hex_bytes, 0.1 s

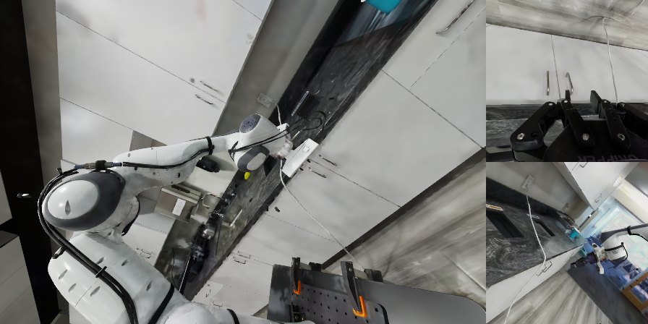R -142 369 578, -19 90 39, -98 -15 -13, 40. Camera 406, -39 21 90, 47 89 0

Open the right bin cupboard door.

8007CB84981A7EC7F18CD
